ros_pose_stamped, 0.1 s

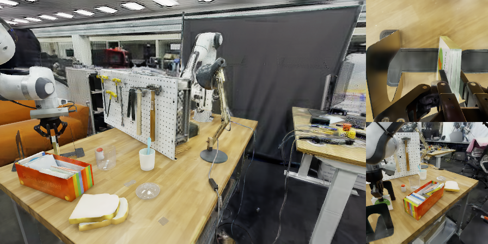R 562 466 94, -1 -1 -100, -90 45 0, 17. Camera 161 -475 481, 83 46 -31, 50 -87 4
pose: {position: {x: 0.5620, y: 0.4662, z: 0.0936}, orientation: {x: 0.526, y: -0.850, z: 0.000, w: 0.004}}
gripper: {position: 0.0174}

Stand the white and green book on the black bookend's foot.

pose: {position: {x: 0.5661, y: 0.4692, z: 0.0935}, orientation: {x: 0.530, y: -0.848, z: 0.001, w: 0.002}}
gripper: {position: 0.0000}
